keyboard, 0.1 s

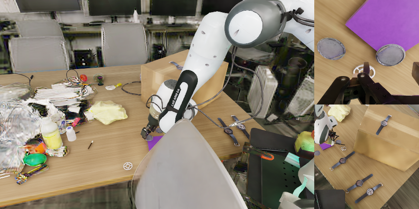R -26 664 732, -30 93 21, -58 0 -82, 58. Camera 700, 2 55 83, 100 -3 0

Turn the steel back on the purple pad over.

> f1 i2 j2
